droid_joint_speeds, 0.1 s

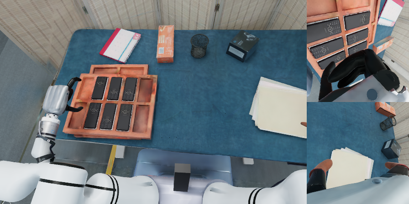R joints 3 -61 3 -88 -93 89 10, 318 -409 231, 46 53 -71, 86 -6 51, 103, tips -5 63 143, -10 159 144, -18 83 83, -33 84 73, -48 86 62. L joints -4 -64 -4 -96 87 88 -1, 339 402 241, 52 -44 -73, 81 -1 59, 98, tips 13 68 140, 25 155 146, 33 80 94, 46 78 77, 62 74 66. Camera 3 2 889, 43 15 -89, 9 -99 -12

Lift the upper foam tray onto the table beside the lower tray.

[0.02, -0.01, 0.00, -0.18, 0.01, -0.02, -0.22, 0.39, -0.010, 0.112, -0.049, -0.022, -0.118, 0.026, 0.000, 0.000, 0.000, 0.000, 0.000, 0.000, 0.000, 0.000, 0.000, -0.03, 0.05, 0.00, 0.00, -0.04, -0.09, -0.04, 0.41, -0.009, 0.099, -0.055, 0.011, -0.121, 0.017, 0.000, 0.000, 0.000, 0.000, 0.000, 0.000, 0.000, 0.000, 0.000]
